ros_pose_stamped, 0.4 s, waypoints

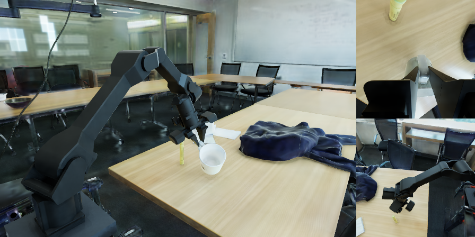R 531 86 131, 33 -18 -93, 87 -32 37, 13. Camera -100 -378 472, 71 64 -30, 67 -74 0
pose: {position: {x: 0.5310, y: 0.0863, z: 0.1308}, orientation: {x: 0.808, y: 0.558, z: 0.085, w: 0.170}}
gripper: {position: 0.0128}

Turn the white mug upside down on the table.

pose: {position: {x: 0.5934, y: 0.0795, z: 0.1485}, orientation: {x: 0.862, y: 0.371, z: 0.308, w: 0.158}}
gripper: {position: 0.0000}
